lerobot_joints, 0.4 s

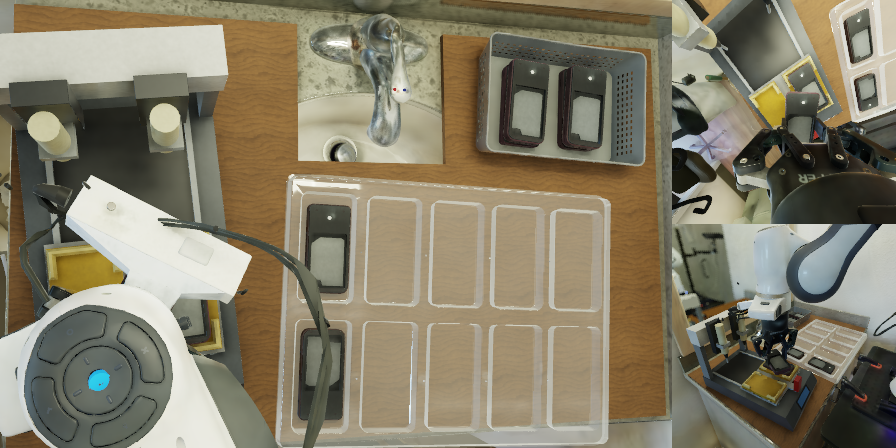R joints -106 1 141 -143 0 142 -123, 379 268 170, 0 1 -100, -40 -92 0, 54. Camera 435 236 868, 8 -23 -97, 6 -97 23
{"j1.pos": -106.4, "j2.pos": 1.0, "j3.pos": 141.4, "j4.pos": -143.4, "j5.pos": -0.4, "j6.pos": 142.3, "j7.pos": -122.6, "grip.pos": 62}

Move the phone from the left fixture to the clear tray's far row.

{"j1.pos": -106.6, "j2.pos": 0.6, "j3.pos": 141.4, "j4.pos": -142.9, "j5.pos": -0.6, "j6.pos": 142.1, "j7.pos": -121.7, "grip.pos": 16}
